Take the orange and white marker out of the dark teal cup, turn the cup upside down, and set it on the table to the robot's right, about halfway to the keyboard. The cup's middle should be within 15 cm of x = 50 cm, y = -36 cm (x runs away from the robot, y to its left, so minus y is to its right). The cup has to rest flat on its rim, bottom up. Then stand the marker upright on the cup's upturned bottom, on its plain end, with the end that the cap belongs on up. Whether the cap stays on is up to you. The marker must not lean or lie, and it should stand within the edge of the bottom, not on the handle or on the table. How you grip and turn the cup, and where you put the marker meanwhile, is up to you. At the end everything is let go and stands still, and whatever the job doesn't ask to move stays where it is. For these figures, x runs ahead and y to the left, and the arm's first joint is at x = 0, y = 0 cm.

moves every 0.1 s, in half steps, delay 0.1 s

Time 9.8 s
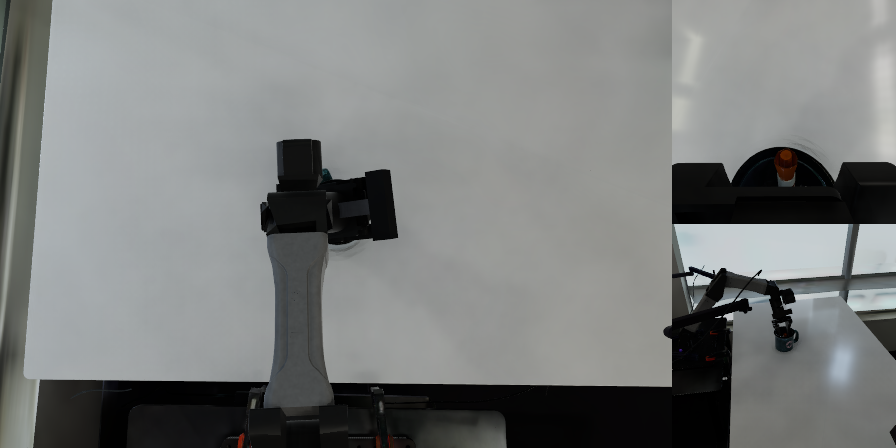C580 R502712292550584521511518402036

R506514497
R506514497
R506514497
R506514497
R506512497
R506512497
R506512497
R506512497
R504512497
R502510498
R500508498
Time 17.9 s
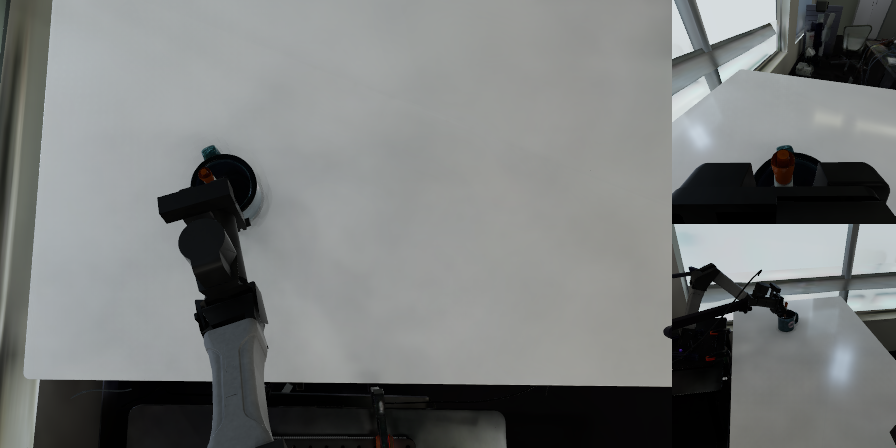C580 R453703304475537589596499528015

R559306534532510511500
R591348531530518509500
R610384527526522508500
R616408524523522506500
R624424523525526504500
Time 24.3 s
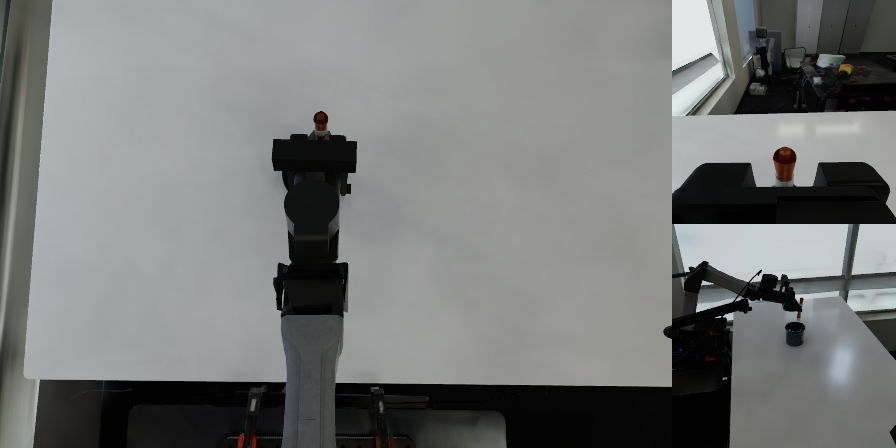C580 R494678315502525597600500498015

R381504482508474501500
R367502481510470500500
R364504477511470502500
R364510477511470502500
R382536474508472501500
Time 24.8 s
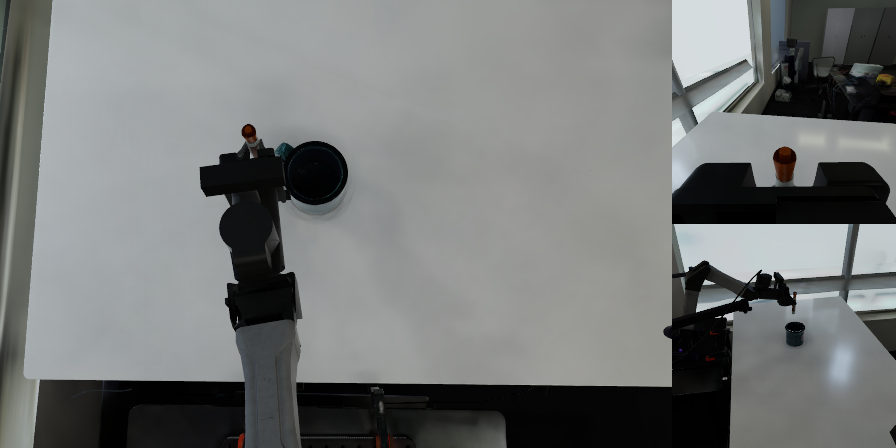C580 R468681313484518597599501516015

R396562476504476499500
R418596472498480498500
R430612472496484499500
R449608476498488498500
R462596480498490498500
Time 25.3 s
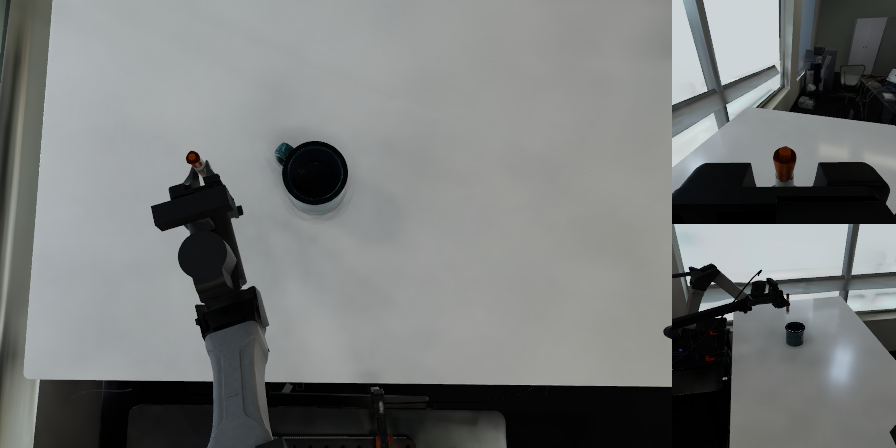C580 R448695308470513594595501530015

R479578487498494498500
R489564494
R493548497
R493540497
R493530497
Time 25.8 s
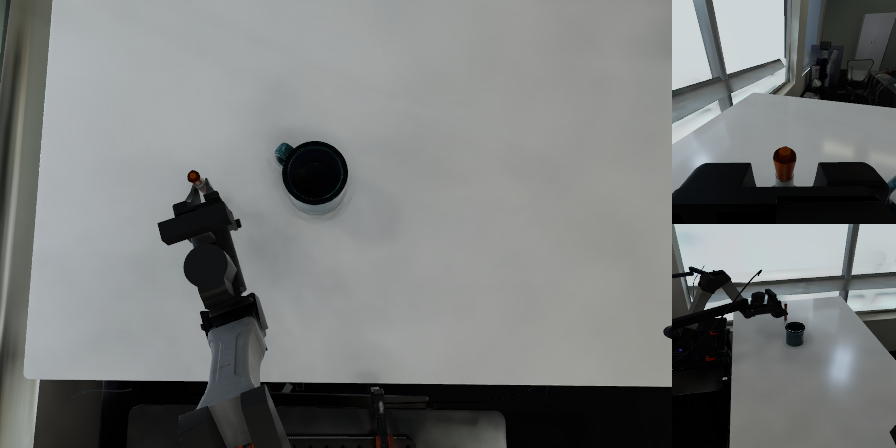C580 R445710306468514594595501532015

R494524499
R494514499
R493512497
R493512497
R493512497
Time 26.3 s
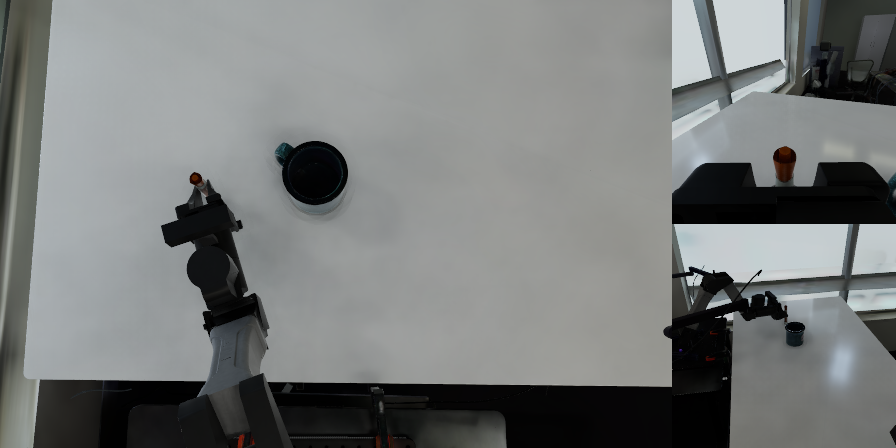C580 R445712307468513594595501533015

R493512497
R493512497
R495512497
R495512497
R495510497
R495510497
R495510497
R495510497
R495510497
R497508496
R498508498
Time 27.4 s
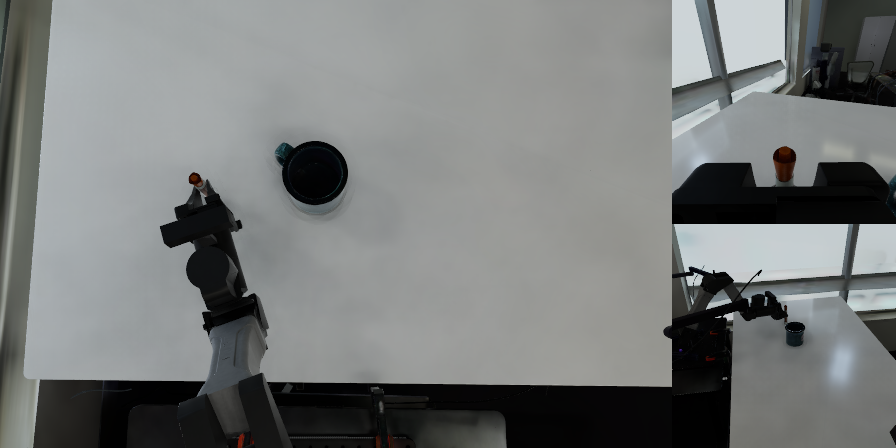C580 R445712307467512594594500533015

R497508496
R497508496498498498527
R498508498498498498527
R500500500500500500517
R508468509507502503500
R510458510509504505500
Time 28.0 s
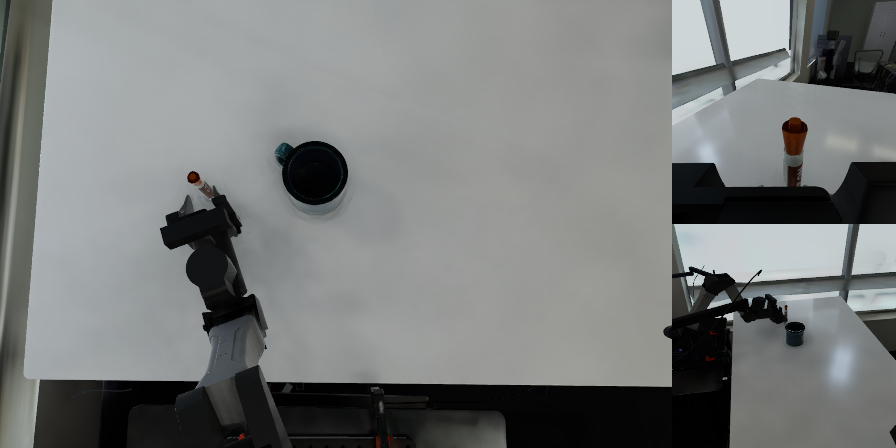C580 R443719305465519592593500535042

R510460510509504503500
R510460510509504503500
R511452502509504503500
R511446494509504503500
R516436473506502501500
R521434456
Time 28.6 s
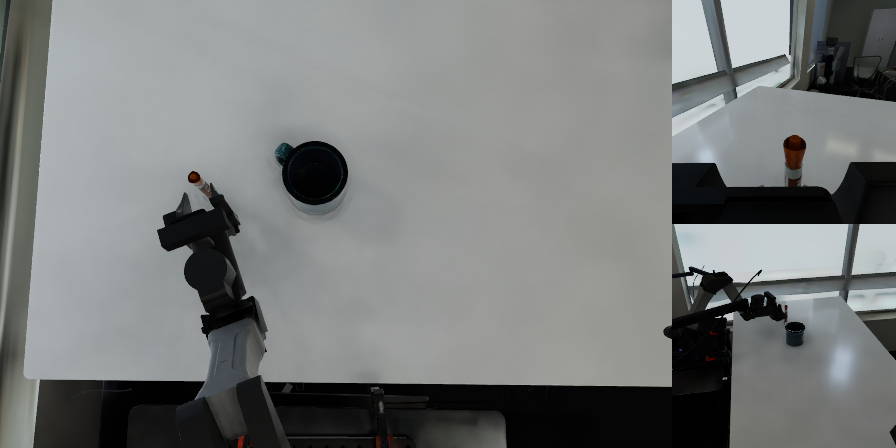C580 R443713304465515592593500536042

R529424448498502500500
R535416447498500498500
R555408468491498494500
R573408489484494491500
R577428511475488482500
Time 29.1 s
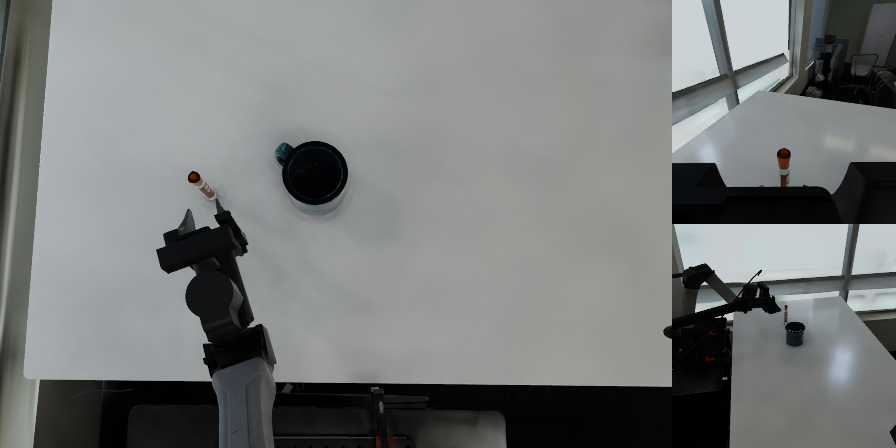C580 R452698293466523591594501535042

R566432531472480479500
R553444537467472475500
R549458538463466474500
R548482544460464470500
R551516546456464469500
